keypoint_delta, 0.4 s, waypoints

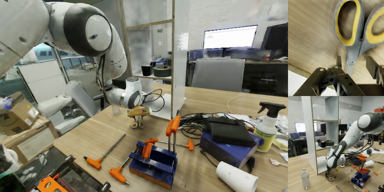R -86 515 711, -2 96 26, -100 0 -9, 48. Camera 534, -4 43 90, 100 9 0

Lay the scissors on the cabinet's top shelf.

R501505503499500501499499501
